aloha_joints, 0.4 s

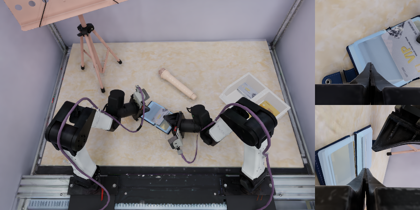R joints 38 110 29 55 -36 -99, 284 12 38, 19 92 -35, 21 31 93, 0. L joints -19 101 32 38 35 19, 338 96 33, 47 -77 -42, -85 -52 1, 0. Camera -158 15 962, 48 3 -87, 1 -100 -3
[-0.340, 1.757, 0.563, 0.665, 0.616, 0.325, 0.00, 0.667, 1.925, 0.508, 0.958, -0.636, -1.729, 0.01]

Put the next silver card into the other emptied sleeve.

[-0.334, 1.758, 0.566, 0.646, 0.613, 0.332, 0.00, 0.671, 1.925, 0.505, 0.956, -0.618, -1.728, 0.00]
